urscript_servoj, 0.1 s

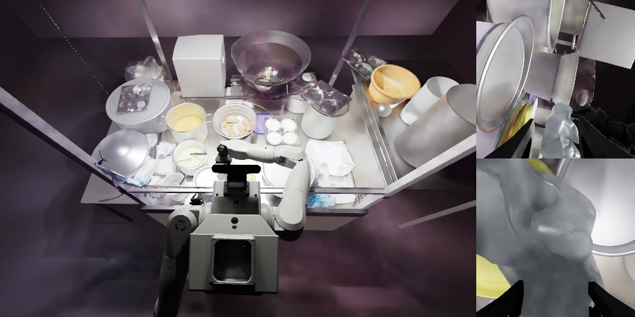R joints -69 -19 93 92 12 -1 81, 470 110 239, -13 5 -99, 30 95 1, 51. L joints -59 11 4 -127 111 -1 14, 277 271 210, 99 0 -15, 15 17 97, 38. Camera -197 -31 1553, 49 3 -87, 2 -100 -2
servoj([-1.2111, -0.3365, 1.6194, 1.6120, 0.2180, -0.0168, 1.4076]) # right
rq_move(111) # right
servoj([-1.0230, 0.1957, 0.0662, -2.2112, 1.9364, -0.0195, 0.2435]) # left
rq_move(148) # left

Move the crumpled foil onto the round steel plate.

servoj([-1.2075, -0.2606, 1.6318, 1.5584, 0.2279, 0.0123, 1.4082]) # right
rq_move(123) # right
rq_move(147) # left
